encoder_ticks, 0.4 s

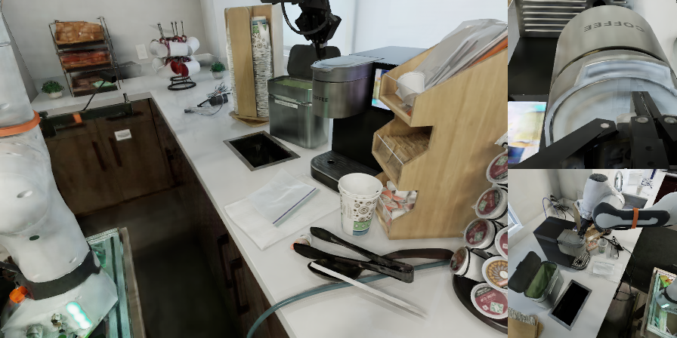R joints 8 6 -3 -93 2 114 -3, 662 67 358, 27 6 -96, -12 99 3, 0. Camera 194 -549 479, 34 80 -49, 90 -43 -8
2138,2113,2017,995,2066,3348,2019,0

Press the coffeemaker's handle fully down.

2141,2074,2016,906,2043,3411,2025,0
